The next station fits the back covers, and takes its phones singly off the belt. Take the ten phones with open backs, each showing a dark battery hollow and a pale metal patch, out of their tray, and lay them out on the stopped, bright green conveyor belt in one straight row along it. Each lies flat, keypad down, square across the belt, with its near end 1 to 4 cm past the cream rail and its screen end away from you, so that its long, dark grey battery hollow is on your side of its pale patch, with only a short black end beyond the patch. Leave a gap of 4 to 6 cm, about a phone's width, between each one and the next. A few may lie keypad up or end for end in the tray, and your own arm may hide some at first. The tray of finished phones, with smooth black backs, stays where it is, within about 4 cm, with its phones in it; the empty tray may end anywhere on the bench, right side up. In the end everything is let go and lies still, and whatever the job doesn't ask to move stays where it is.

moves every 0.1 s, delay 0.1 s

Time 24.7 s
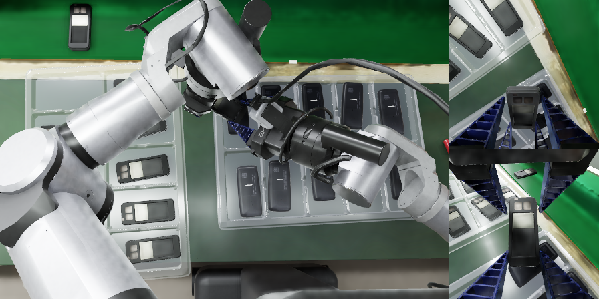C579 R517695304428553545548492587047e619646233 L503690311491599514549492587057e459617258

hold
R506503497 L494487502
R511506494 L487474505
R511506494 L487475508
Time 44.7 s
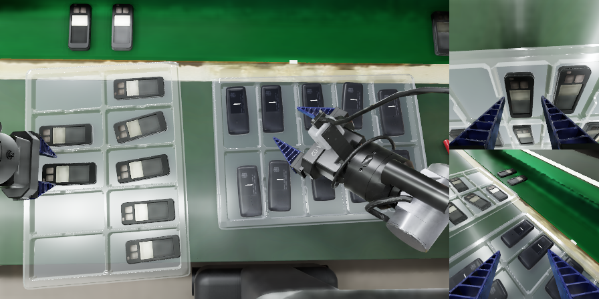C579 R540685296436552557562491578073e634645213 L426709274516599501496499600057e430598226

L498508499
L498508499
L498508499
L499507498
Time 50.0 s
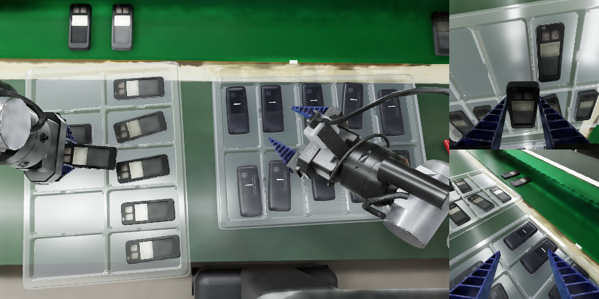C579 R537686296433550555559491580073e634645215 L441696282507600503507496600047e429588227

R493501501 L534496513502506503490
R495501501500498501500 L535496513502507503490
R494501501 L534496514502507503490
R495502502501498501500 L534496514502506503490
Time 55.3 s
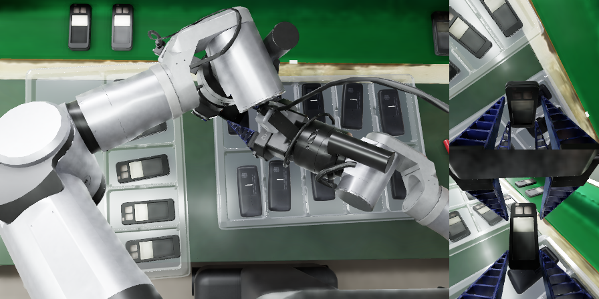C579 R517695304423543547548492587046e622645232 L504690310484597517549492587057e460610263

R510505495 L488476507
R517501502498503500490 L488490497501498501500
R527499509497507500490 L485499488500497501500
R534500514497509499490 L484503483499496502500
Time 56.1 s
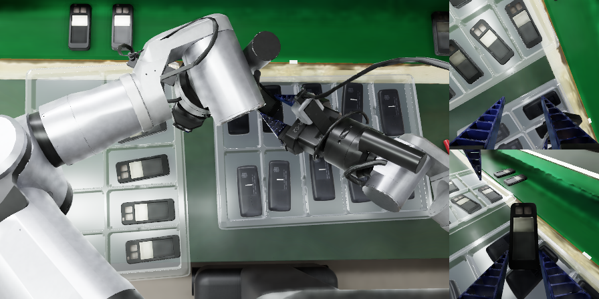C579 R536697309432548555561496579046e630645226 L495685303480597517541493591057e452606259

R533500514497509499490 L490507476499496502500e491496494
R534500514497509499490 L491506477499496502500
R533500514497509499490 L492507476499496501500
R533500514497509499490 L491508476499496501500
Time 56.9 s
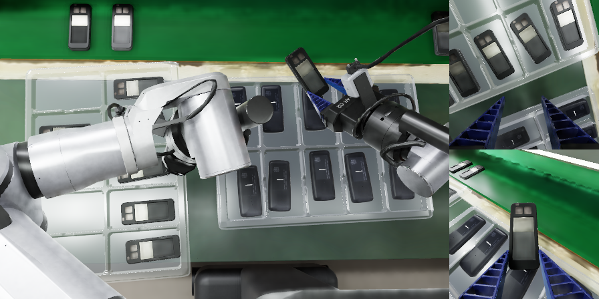C579 R562698321448556565578501562046e636643223 L489691285475596512529495596057e446608252

R533502514497509498490 L492508476499496502500e495497496
R534502515497509498490 L492508478500496502500
R533501515497509499490 L493509477499496502500
R533501515497509499490 L492509476499496502500
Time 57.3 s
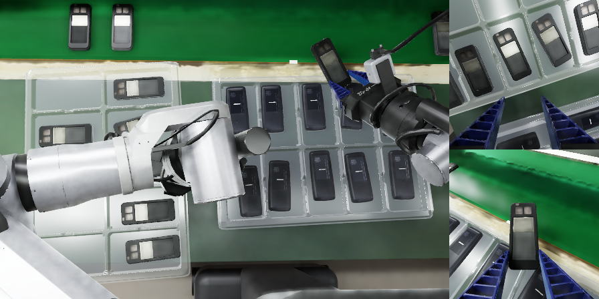C579 R575699326458560568586502552046e637642224 L487694276472595510522496598057e444608250

R533501516498509499490 L493509477499496501500
R533501516497509499490 L493509477499496501500
R534502516497509499490 L493509479499495502500
R533501516498509499490 L494508481499495502500e499501499
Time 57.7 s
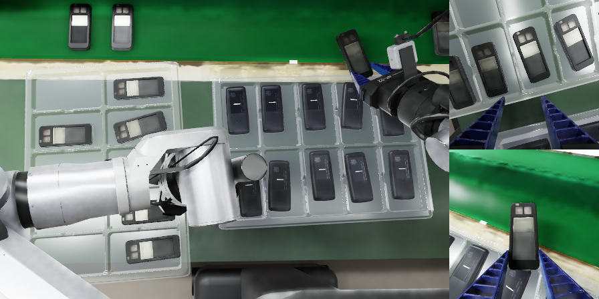C579 R588700332467563570591502541046e638641226 L484698267470595508515497599057e443610246

R533503515497509499490 L496507484499496502500e500500501
R533502516497508499490 L496505488499497502500
R533502517497508499490 L497505489499496501500
R533504517497509498490e495499512 L497506490499495501500
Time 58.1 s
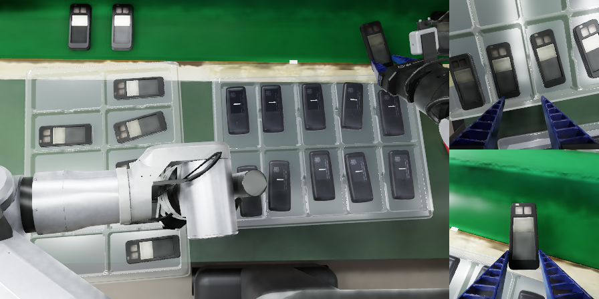C579 R602702339478567570596503528046e638640230 L483701261467594504508498600057e443611246

R532504517497509499490e493500513 L497505491499496502500
R529505517497509499490 L497505493500496502500
R529506517497509499490 L498505493500495501500e503498505
R516504510499505500490 L498503495499497501500e502495507
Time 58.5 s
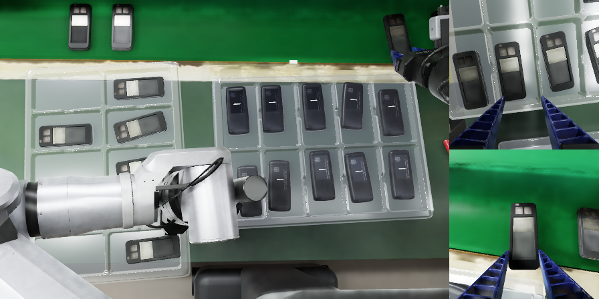C579 R613704345487571570598501517046e636639235 L482703258466594502502498600057e444613245

R513504508499506500490 L497501498499498502500
R513507510498508499490 L497502497500496502500
R509503508498505499490 L499502497
R506504507498505500490 L498503496499498501500
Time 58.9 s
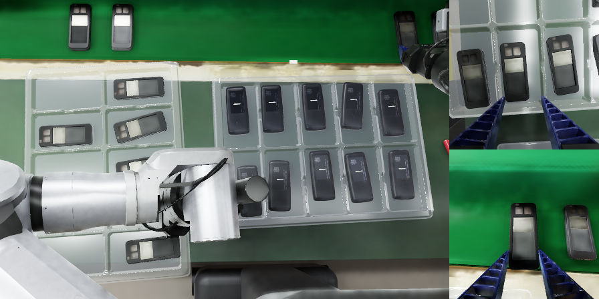C579 R618707348494573569600501509046e633639239 L482703257464593500497499600057e445612247

R507507507498507500490 L498504495499496501500e503498505
R503505505498505500490 L498503496499497501500e503496507
R501505504 L499502500
R501506505 L499502499500499501500
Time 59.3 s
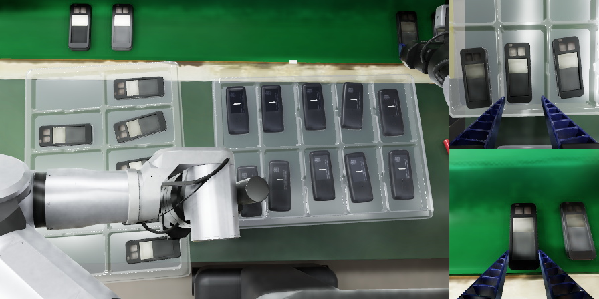C579 R620709350498575567600500502046e631639242 L481705256463593498494500600057e445612248

R500506505 L500502498
R499505505 L499502499500499501500
R499505505 L498502498
R499505504 L498502498499498501500e502495506
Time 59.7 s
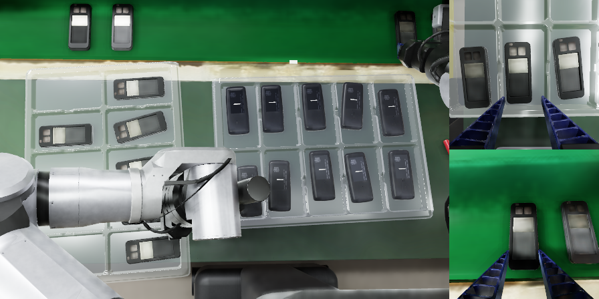C579 R620712352499575566600500502046e629638244 L482705256463593498492499600057e446612249

R499505504 L499501498e502495507
R499502503
R500500502
hold
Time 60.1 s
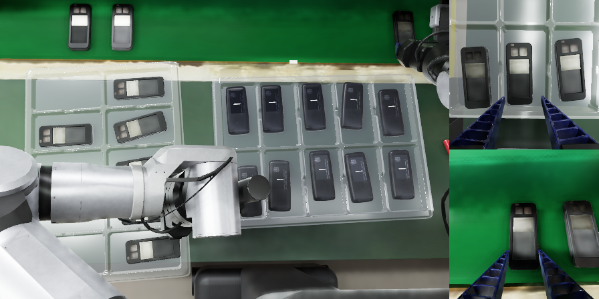C579 R620714353499575566600500502046e628638246 L481706256462593497490500600057e447612250

hold
hold
R500500501501500500514 L500505499
R500500501501500500510 L500510498
R500490499500500500506 L499511498
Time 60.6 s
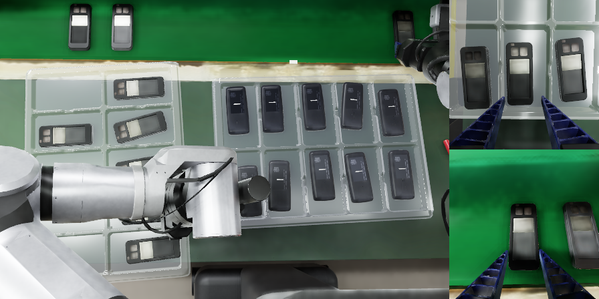C579 R620714353498574567600500502053e628638246 L481707256462593497491500600057e447612250

R500480499 L499509498
R501476498 L500508499
R501481495 L500507499
R502487493 L500506499
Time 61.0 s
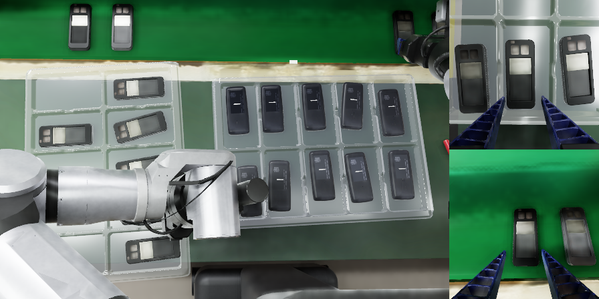C579 R620706351498575567600501502056e631638243 L481711255462593496490500600057e448614250

R502488495 L500505499
R502490496 L500504499
R502492497 L499504500
R502493497 L500503500
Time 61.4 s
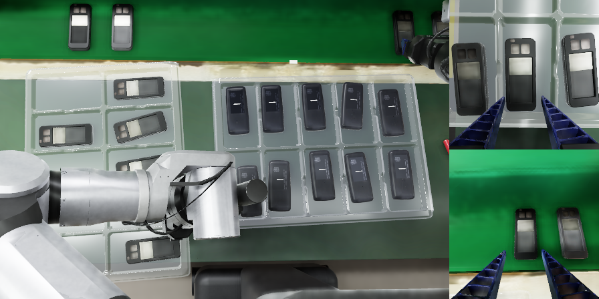C579 R620703350498574567600501502056e633638241 L481712255462592496490500600057e448615250

R502493497 L500503499
R503493497 L500503499
R503494497 L500503499
R502497498 L500503498
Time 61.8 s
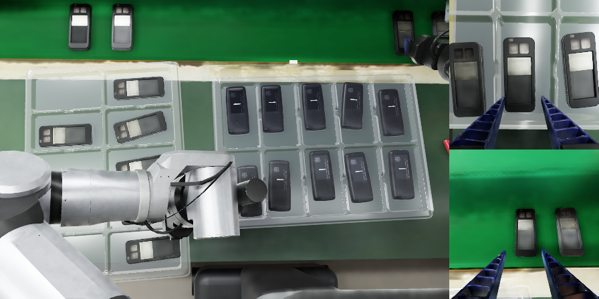C579 R620700348498574567600501502056e634638240 L481713256462592497490500600057e448615250

R502499500 L500502498
R502499500 L500501498e500497503
R502499500 L500501498
R502499500 L500501498
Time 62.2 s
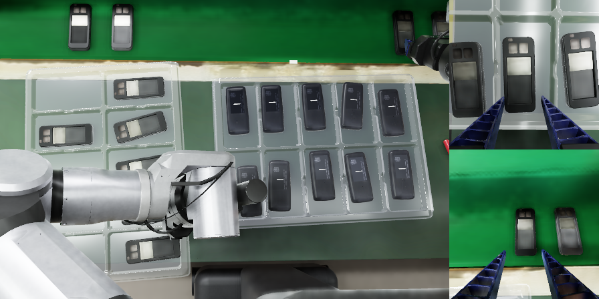C579 R620700348498574567600501502056e634638240 L481713256462592497491499600056e449615250

L500501498
L500501498
L500501498
L500501498
L500501498
L500501498
L500501498
L500501498
L500501498500500499481
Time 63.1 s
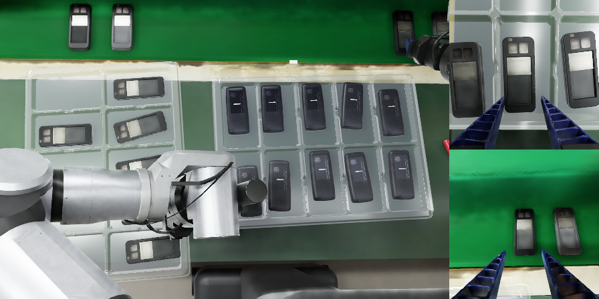C579 R620700348498574567600500502056e634638240 L481713256462592497491499600056e449615250

L500501498500500499481
L499500499500500500489
L499500500500500501491
L499500500500500500492
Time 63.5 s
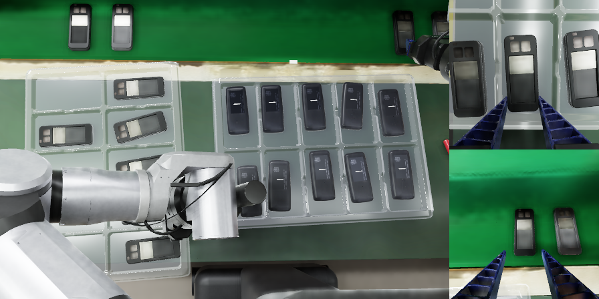C579 R620700348498574567600500502056e634638239 L482713255463593497491500600047e448614250

L499500500500500500492
L498477502
L496455503
L501467507
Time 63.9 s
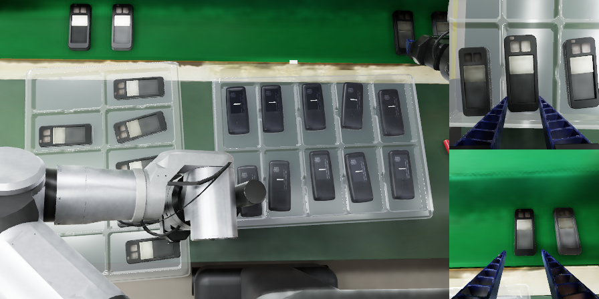C579 R620700348498574567600500502056e634638239 L480707254462592495490501600047e447612250

L503490504
L502499501
L502499501
L502499501
L501499502
L501500502
hold
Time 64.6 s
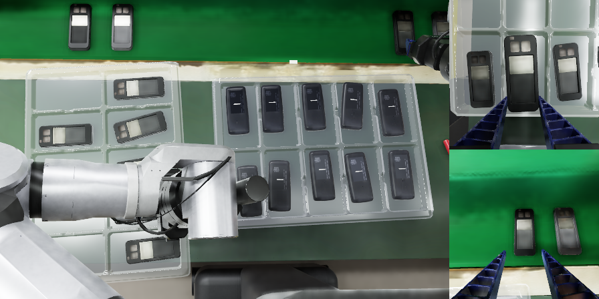C579 R620700348498574567600500502056e634638239 L480702256462593496491500600047e445608251

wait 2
L500495514501507500507
L500490528501514500500
L499491535501515501500
L499494535501515501500
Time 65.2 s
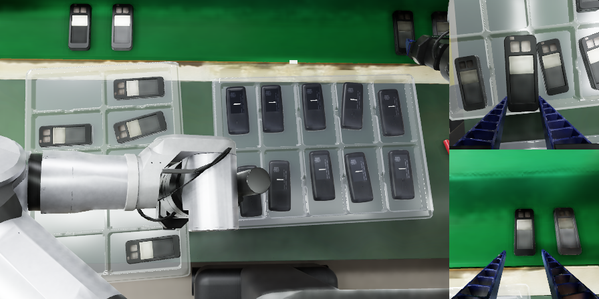C579 R620700348498574567600500502056e634638239 L480700263462593502504500600047e446606253

L499496535500515500500
L499497535500515500500
L497497536501515501500
L498498535501515501500
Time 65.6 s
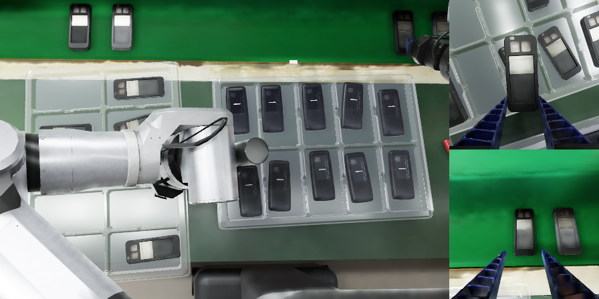C579 R620700348498574567600500502056e634638239 L481698277464593511528499596047e447602256

L497499535501515501500
L498499535501515501500
L497499535501515501500
L498500535500515501500e501500501
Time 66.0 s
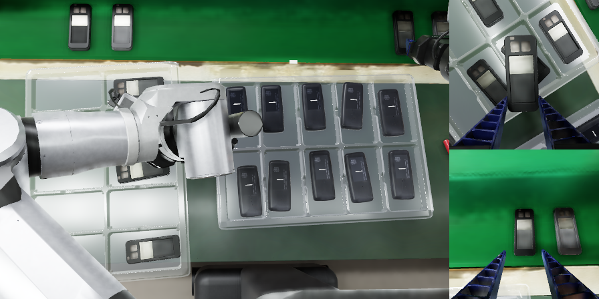C579 R620700348498574567600500502056e634638239 L480697294468592521552499585047e449599259

L497501535500514501500e502502501
L500502535501514500500
L499502535501515500500
L499503535501515500500
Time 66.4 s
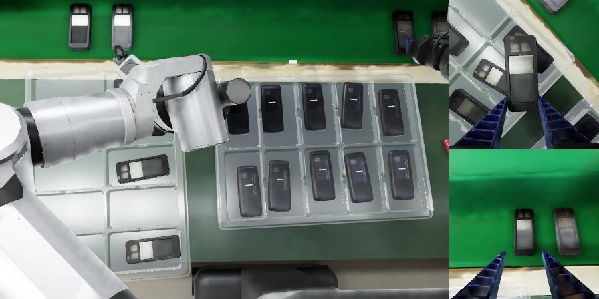C579 R620700348498574567600500502056e634638239 L480698307472592527568499573047e450599260

L498504534500515501500
L499504533500515501500
L498505534501515500500
L498506534500515500500e507508503
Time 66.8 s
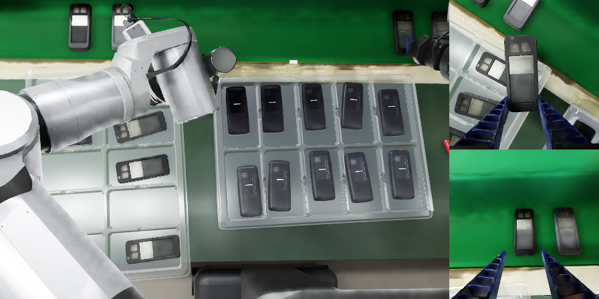C579 R620700348498574567600500502056e634638239 L480699321479592534584499555047e452598262

L497508534500514501500e510510505
L499509534501514500500
L498510532501514501500
L497511531500514501500
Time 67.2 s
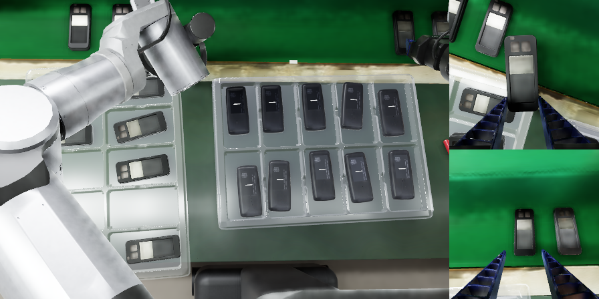C579 R620700348498574567600500502056e634638239 L480702335487591538594499534047e456601265

L498508518500508500500
L496507514501508501500
L499511515500513501500
L498510510500508500500
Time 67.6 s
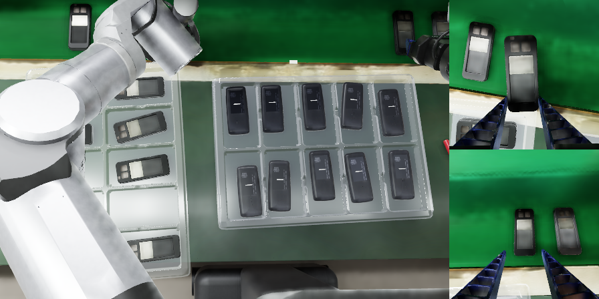C579 R620700348498574567600500502056e634638239 L480705344494591540599500516047e461604267

L496509506500507500500
L500511506500512500500
L499508505500508500500
L498508503
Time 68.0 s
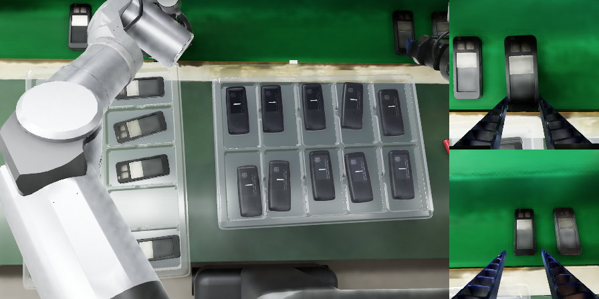C579 R620700348498574567600500502056e634638239 L479709347499591541600500502047e465607268

L500508503
L500509502
L498508503
L499508502
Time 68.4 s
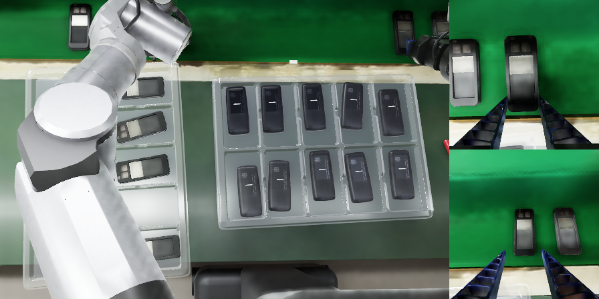C579 R620700348498574567600500502056e634638239 L479712349500591541600500501047e468610268

L500508502
L500507502
L500505501
L499502500
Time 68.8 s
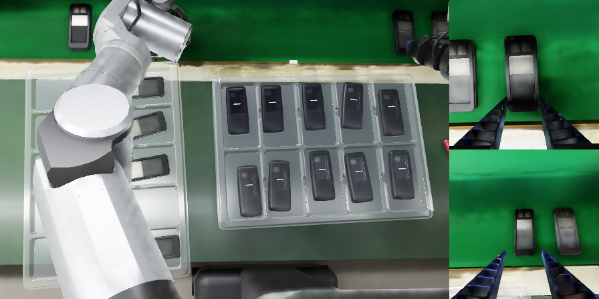C579 R620700348498574567600500502056e634638239 L479714350500591541600500501047e472612269

hold
hold
hold
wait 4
R486498500501497500518 L500501500500500500514
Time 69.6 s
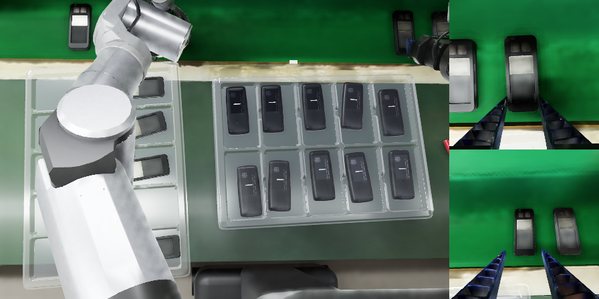C579 R620700348498574567600500502056e634638239 L479714350500591541600500501047e472613269

R472496500502493501518 L500501500500500500510
R463496495503491501510 L500490500500500500505
R465496491503492501500 L500479500
R465496487503492502500 L497477489498494498500
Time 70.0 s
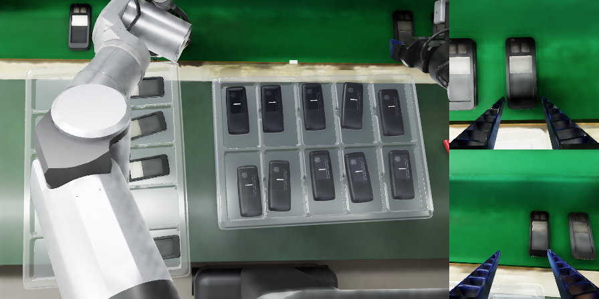C579 R610698347492572569599501510073e633640238 L479712349500591541600499502057e470611268

R467495486503491501500 L497481477496487495500
R468495484503491501500 L495488469494486495500
R467495484503492501500 L495491467494486494500
R468495482503492501500 L494494465494486494500
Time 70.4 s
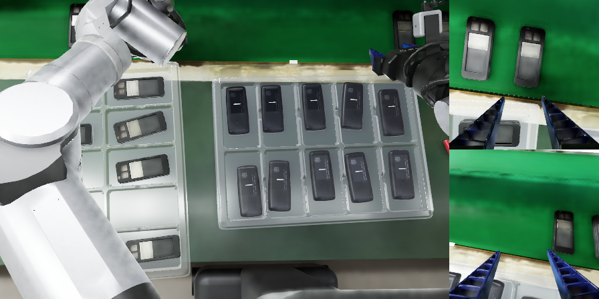C579 R598696341483569571598502522073e633642232 L478705340499593535597493521057e458603265

R468495482503491501500 L493495465495486494500
R470495481503491501500 L495496466495485494500
R470495481503492501500 L494497465494485494500e479497482
R470496480503492501500 L495497466494485494500e480498481
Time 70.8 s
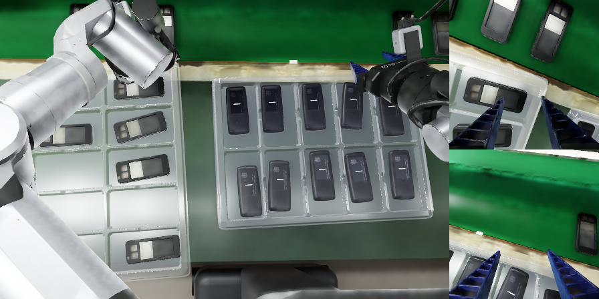C579 R586694334474565571594502533073e633643227 L475703326501596528589486543057e449599259

R469495480503491502500 L493498465495484494500
R470495479503491502500 L493498465495485494500
R471495479503492501500e496504486 L494499465494485494500
R471496479503492501500e495504486 L494499466495485494500
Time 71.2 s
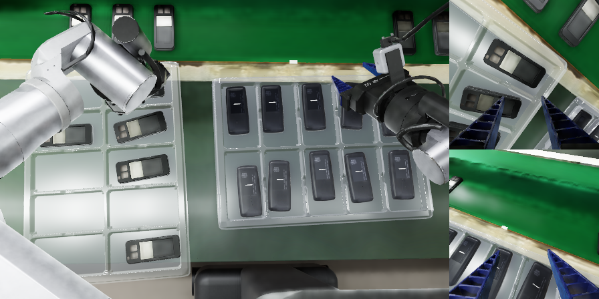C579 R574692325464562570590502544073e633644221 L473702312504598521575483564057e441597251

R470495479503492501500 L494499466495485494500
R472495478503492501500 L494500465494484494500
R470494478503491502500 L494500466494484494500
R472495478503491501500 L493501466495485494500
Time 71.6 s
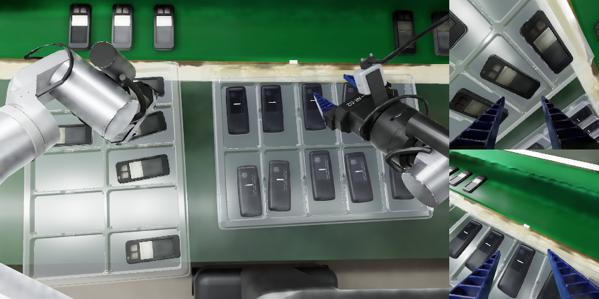C579 R562689316454558568583501555073e632645216 L471702296510598515553482583057e435592242

R472495478503491501500 L493502467495485494500
R472495477502492501500 L495503472494484494500
R473495477503492501500 L495503477494484494500e493498484
R474495478503492501500 L496502482495485494500e494499486
